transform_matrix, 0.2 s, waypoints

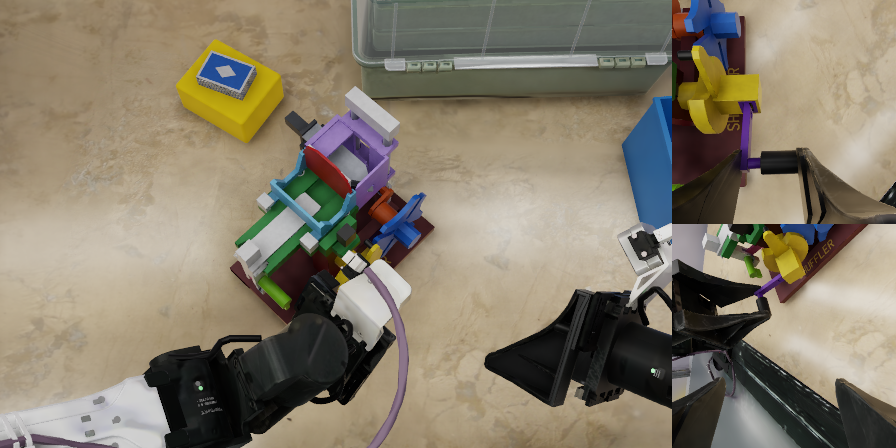R 141 -167 173, 49 73 -48, 21 -63 -75, 89. L 182 -12 104, 59 -58 -56, -70 -71 0, 45. Camera 1 1 849, 38 1 -93, 0 -100 -1
right matrix: 0.847 0.209 0.489 0.141 -0.265 -0.632 0.728 -0.167 0.461 -0.746 -0.480 0.173; gripper: 0.089
left matrix: 0.405 -0.701 0.587 0.182 -0.393 -0.713 -0.580 -0.012 0.826 0.004 -0.564 0.104; gripper: 0.045

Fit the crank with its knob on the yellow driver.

right matrix: 0.847 0.210 0.489 0.141 -0.264 -0.631 0.729 -0.166 0.462 -0.747 -0.479 0.173; gripper: 0.090
left matrix: 0.400 -0.705 0.586 0.184 -0.391 -0.710 -0.586 -0.013 0.829 0.005 -0.559 0.104; gripper: 0.000
